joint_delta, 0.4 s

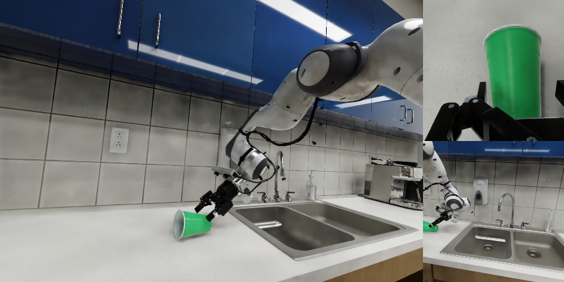R joints 9 42 -9 -96 65 107 41, 620 209 62, -13 81 -57, 99 17 1, 82. Camera 29 450 297, 92 -40 6, -40 -91 8

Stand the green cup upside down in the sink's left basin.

R511483501475510519506499
